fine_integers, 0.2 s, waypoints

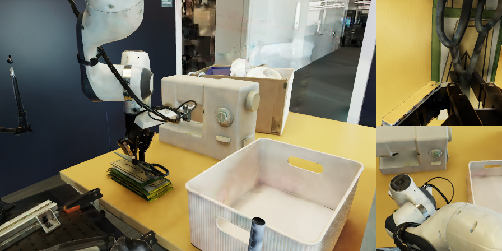R 506 168 77, -3 1 -100, -99 -13 3, 24. Camera 73 -566 493, 63 70 -33, 75 -66 0
50624,16758,7656,23522,-20689,-509,2396

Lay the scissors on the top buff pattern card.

49490,18038,7203,23260,-21096,18,15
